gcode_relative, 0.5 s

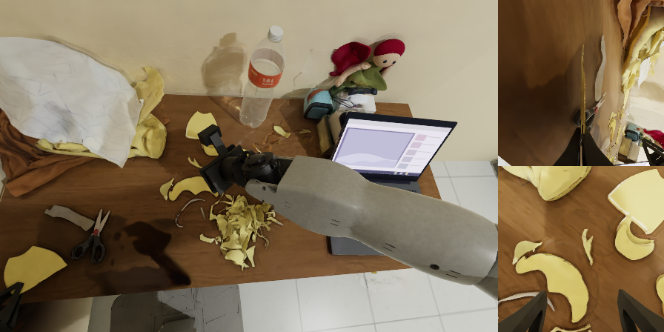R 488 -158 118, 41 41 -81, 59 -80 -10, 59. L 269 267 59, 81 -30 -51, 47 -18 86, 2. Camera 274 -135 693, 33 -19 -92, -13 -98 15

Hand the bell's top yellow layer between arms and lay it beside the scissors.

T1 G91 G1 X15.6 Y-55.7 Z-20.0 A-2.5 B-1.6 C-0.5 S58.6
T2 G91 G1 X-3.6 Y-0.1 Z-13.3 A-0.2 B-0.1 C0.0 S17.3
